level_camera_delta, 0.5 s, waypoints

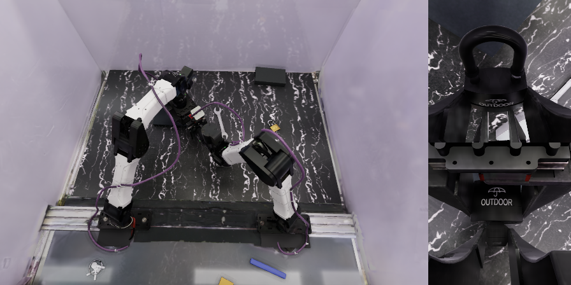R -104 840 524, -59 16 79, 80 -3 60, 25. L -128 840 556, -9 98 20, 81 -5 59, 55. Camera 929, 0 89 46, 100 0 0

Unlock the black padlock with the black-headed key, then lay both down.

R516521477496500494475 L494493510506498502458
